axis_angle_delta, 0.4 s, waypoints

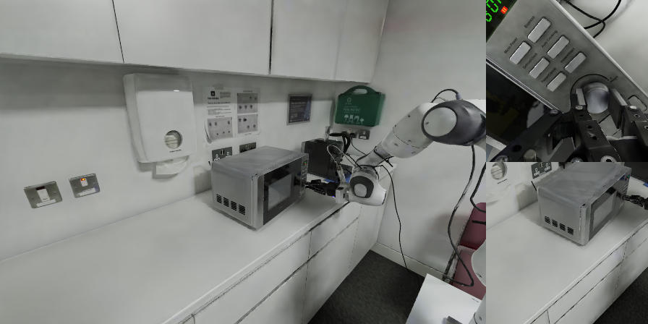R 682 -211 86, 97 20 -11, 6 -68 -73, 28. Camera 136 648 534, 75 -59 -31, -62 -78 -1

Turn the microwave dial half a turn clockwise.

position: 0.3 0.2 0.0; rotation: 0.97 0.23 -0.11 39.6; gripper: 0.0
